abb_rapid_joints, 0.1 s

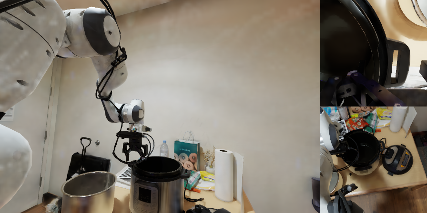R joints 7 20 2 -111 0 132 7, 609 103 224, 0 0 -100, -6 100 0, 83. Camera -31 -299 487, 92 38 8, 37 -93 4
MoveAbsJ [7.4,20.1,2.3,-111.1,-0.3,131.9,6.9], vmax, fine, tool0;
g_MoveTo 83.0;

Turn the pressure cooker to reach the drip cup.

MoveAbsJ [7.8,21.0,2.0,-111.5,-0.9,133.2,7.9], vmax, fine, tool0;
g_MoveTo 83.8;
